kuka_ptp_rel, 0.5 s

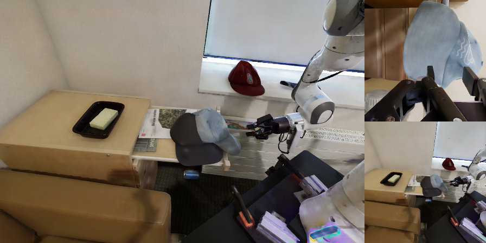R joints -42 63 -15 -107 69 85 -85, 381 -182 -1, 45 87 -20, 11 17 98, 45. Camera 76 408 525, 62 -44 -65, -54 -84 6

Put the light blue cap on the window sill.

PTP_REL {A1 -2.50, A2 4.98, A3 1.60, A4 3.88, A5 0.69, A6 -1.21, A7 -0.65}
